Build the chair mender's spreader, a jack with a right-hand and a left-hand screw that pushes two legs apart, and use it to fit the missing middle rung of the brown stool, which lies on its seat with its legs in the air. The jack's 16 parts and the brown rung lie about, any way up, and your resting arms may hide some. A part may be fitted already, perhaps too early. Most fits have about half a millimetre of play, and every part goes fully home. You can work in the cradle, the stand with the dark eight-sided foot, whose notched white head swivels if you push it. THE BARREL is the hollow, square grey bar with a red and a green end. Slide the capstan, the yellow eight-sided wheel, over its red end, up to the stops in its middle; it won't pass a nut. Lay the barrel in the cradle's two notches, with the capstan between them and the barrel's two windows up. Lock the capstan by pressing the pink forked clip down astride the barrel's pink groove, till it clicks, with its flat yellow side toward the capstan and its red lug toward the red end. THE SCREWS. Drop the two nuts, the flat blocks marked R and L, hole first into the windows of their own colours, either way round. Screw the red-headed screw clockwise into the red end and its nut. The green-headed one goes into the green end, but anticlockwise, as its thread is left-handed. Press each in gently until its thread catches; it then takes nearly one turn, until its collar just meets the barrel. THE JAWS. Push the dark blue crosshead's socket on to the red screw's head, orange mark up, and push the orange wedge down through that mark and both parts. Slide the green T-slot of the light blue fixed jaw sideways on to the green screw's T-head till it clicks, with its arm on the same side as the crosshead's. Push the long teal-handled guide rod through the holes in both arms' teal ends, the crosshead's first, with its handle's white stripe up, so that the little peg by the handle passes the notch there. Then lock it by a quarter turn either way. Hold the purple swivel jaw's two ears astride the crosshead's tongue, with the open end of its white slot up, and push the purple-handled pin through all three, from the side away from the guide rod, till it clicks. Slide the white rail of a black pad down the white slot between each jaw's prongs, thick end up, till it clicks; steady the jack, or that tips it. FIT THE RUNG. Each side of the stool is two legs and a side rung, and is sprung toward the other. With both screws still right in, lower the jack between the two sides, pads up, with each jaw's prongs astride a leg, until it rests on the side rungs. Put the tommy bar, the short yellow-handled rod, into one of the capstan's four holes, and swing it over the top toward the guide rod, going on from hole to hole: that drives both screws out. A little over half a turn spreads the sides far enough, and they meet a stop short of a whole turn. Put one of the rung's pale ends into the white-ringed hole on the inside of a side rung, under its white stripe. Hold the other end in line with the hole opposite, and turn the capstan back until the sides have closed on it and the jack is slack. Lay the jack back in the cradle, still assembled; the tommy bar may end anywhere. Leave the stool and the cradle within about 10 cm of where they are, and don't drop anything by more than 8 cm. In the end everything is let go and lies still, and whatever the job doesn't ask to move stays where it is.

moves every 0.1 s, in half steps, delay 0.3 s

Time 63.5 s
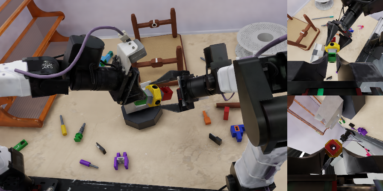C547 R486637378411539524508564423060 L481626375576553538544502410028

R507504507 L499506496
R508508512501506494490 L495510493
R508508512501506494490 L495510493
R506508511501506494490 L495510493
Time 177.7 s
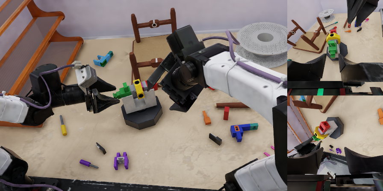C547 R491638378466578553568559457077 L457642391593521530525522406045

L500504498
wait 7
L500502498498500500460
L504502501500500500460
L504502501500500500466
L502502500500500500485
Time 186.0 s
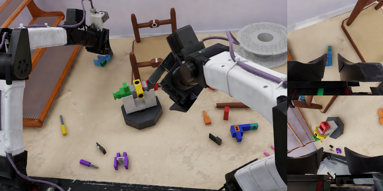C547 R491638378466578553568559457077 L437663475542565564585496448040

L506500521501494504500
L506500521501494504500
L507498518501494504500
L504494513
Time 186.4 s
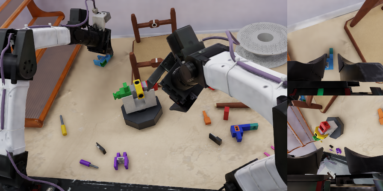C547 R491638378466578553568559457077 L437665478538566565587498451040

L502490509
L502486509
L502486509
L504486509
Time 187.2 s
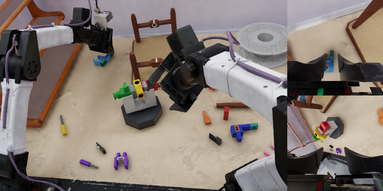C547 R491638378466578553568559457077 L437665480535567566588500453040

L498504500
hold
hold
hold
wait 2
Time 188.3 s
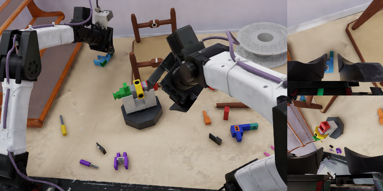C547 R491638378466578553568559457077 L438665480535567566588500453037

L495528503
L496530501
L494530499
L494528497
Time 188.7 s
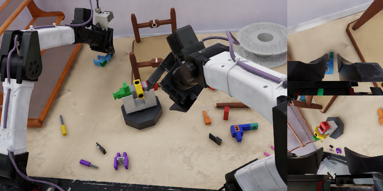C547 R491638378466578553568559457077 L438666481535566566588500453036

L494522497
L494516499
L494514499
L494516497
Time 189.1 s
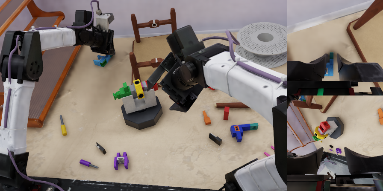C547 R491638378466578553568559457077 L438668481535566566588500453036

L494514497
L494508499
L495500503
L497498504
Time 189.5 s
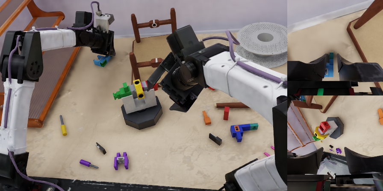C547 R491638378466578553568559457077 L438670481535566567588500453036

hold
hold
hold
hold
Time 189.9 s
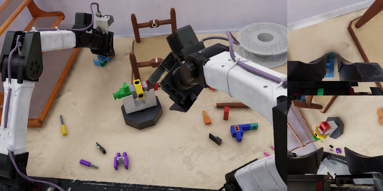C547 R491638378466578553568559457077 L437670481535566567589500454036

L502500498500500500464
L502500498500500500464
L500500498500500500477
L500500498500500500487
L500500498500500500487
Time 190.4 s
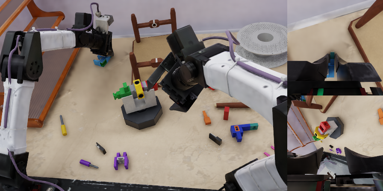C547 R491638378466578553568559457077 L437670481535565567589500454018

L500500498500500500487
L500486498
L500470498
L500456498
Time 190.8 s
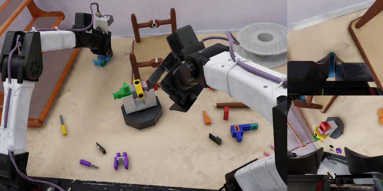C547 R491638378466578553568559457077 L437670481535565567589500454014

L500442500
L500442500
L500442502
L503442507
L502440511507500497490
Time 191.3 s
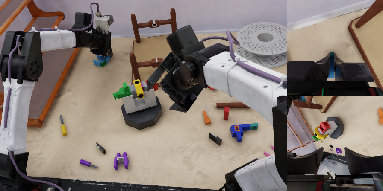C547 R491638378466578553568559457077 L437670481535566566589500454014

L504440511507500497490
L502440511507500497490
L504442511509500498490
L502452509509500498490
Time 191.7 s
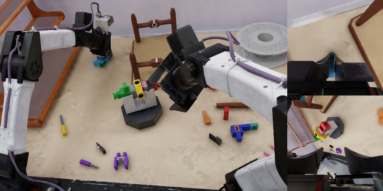C547 R491638378466578553568559457077 L437671480534568565589499454014

L501462506507500497490
L501472504
L501486504
hold
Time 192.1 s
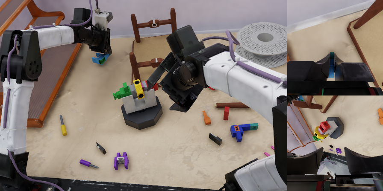C547 R491638378466578553568559457077 L437666481534567566589500454014

L500506500
L500508500
L500508500
L500508500
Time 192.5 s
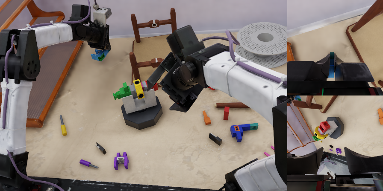C547 R491638378466578553568559457077 L437662481535565567589500454014

L500508500
L500506500
L500506500
L500506500
L500506500
L500506500
L500506500
L500506500
L500506500
R489492506484502507508 L500506500
R477484512469504513508 L500506500
R470478521456508518507 L500506500
R466476520449510521500 L500506500
R468480508445512522500 L500506500
R469482502441514522500 L500506500
R474486499445514520500 L507496473496496501490
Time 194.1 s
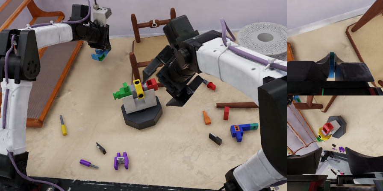C547 R488636382463581545564557449085 L437662481535565567589500454014

R478490498448514519500 L516488446492490501490
R483492495452512516500 L523480419488486500490
R487492492463508512500 L519468432492488501490
R489492494465508512500 L523446431496486499490
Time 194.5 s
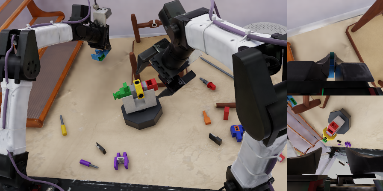C547 R483633386457586529555550433085 L437663480535566567589499455014

R489492496463510514500 L518444426496480501490
R487492504461512515500 L508460410489476502490
R484496507457514514500 L508466400487472504490
R485498505455514514500 L509470396485470503490
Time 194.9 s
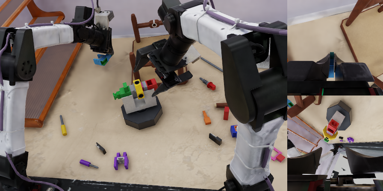C547 R481632388454587517549541423085 L441661471533569565591496459014

R485496505455514514500 L503476395485468505490
R487498506456514516500 L499478394486466508490
R489500504454516516500 L495480393486464510490
R489502504454516516500 L493482395488462510490
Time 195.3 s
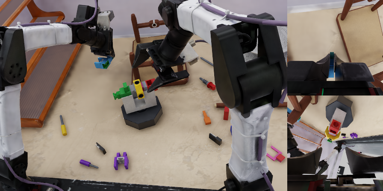C547 R479631391450586507542531415085 L444656458527571565595494468014

R489514506454516516500 L489482392490460510490
R489526506452516516500 L483484391492456513490
R489532504455516514500 L478488396494456513490
R492520501465512512500 L476486400499456514490
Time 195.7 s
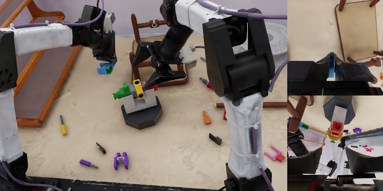C547 R477633395445583497534520408085 L448652445518574564598493481014

R495502495476508510500 L470490407503456517490
R496488491484506507500 L467492417505458517490
R498486491487504506500 L465492437505466515490
R498488489489504506500 L461494448507468516490
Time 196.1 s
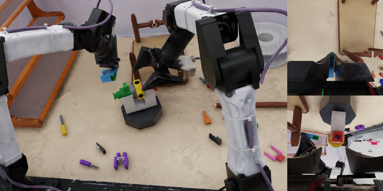C547 R476639397441580488527506404085 L451648431507575565600494497014

R500488490489502504500 L460494454507472516490
R499492492491502504500 L461494456507476516490
R501494494493500503500 L465494459507480516490
R501500496 L464494461507482516490
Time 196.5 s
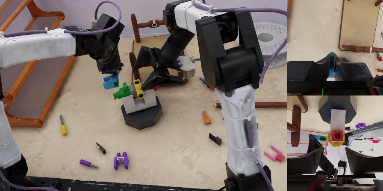C547 R476638397439578487526505403085 L452647423497573568599495510014

L464494465507484516490
R500504500 L464494465507484518490
R500506500 L464494465507484518490
R500504502 L464494473505488517490
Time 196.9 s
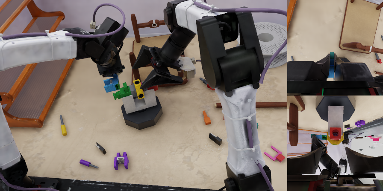C547 R476636396438577485525502403085 L452646420492571570598495517014

L463496479505490515490
L462496485503492515490
L462496485503494515490
L464496485503496517490
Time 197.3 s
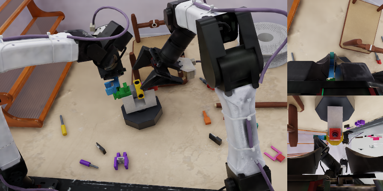C547 R476637396438577485525501403085 L452645417488570571598495521014

L464496485501496516490
L470496486501496514490
L479498490500498510490
L487502494501498506490
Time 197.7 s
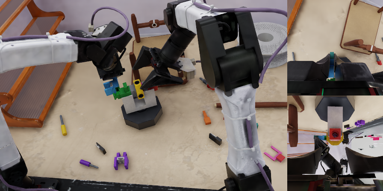C547 R476637396438577485525501403085 L451645416486569571597496522014

L494504497
hold
hold
L504500503
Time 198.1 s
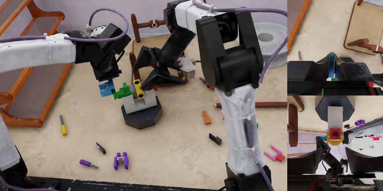C547 R476637396438577485525501403085 L447644415481567571597502524014

L504500501
L504500501
L504502501
L504500503
L504500501
L504500501
L504500501
L504500501
L504500501
L504500501
L504500501
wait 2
R495516493
R490530488498498500500
R490530486
R491534484
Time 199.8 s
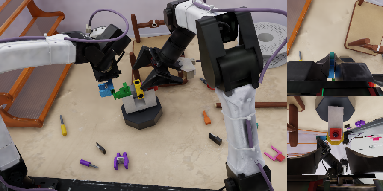C547 R476637397438577485525502403085 L447645415481567572597502524014

R486534485
R485538483
R488530486
R490526488
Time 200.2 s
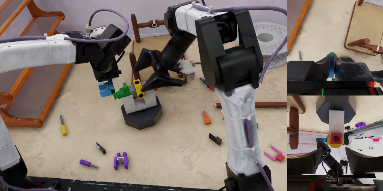C547 R476640397438577486525503403085 L447645415481567572597502524014

R490526490494502499500
R490530488492502499500
R488532486492502499500
R488532486492502499500
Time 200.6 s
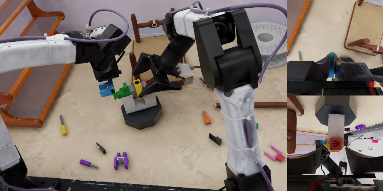C547 R474643396437577486527504404085 L447645415481567572597502524014

R488528486492502499500
R490520488492502499500
R492516486492502499500
R494514487492502499500
